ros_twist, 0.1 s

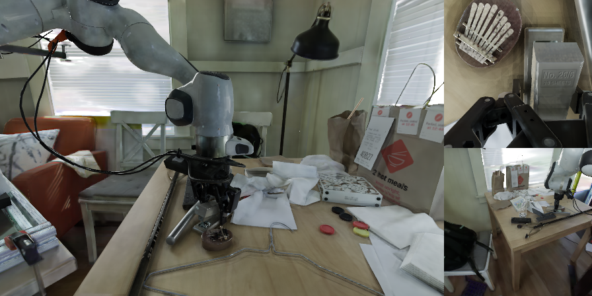R 416 358 14, 0 0 -100, -100 1 0, 53. Camera 712 -23 327, -56 78 -27, 81 59 1

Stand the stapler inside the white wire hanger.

twist: {linear: {x: 0.005, y: 0.001, z: 0.000}, angular: {x: 0.02, y: 0.00, z: -0.03}}
gripper: {position: 0.049}
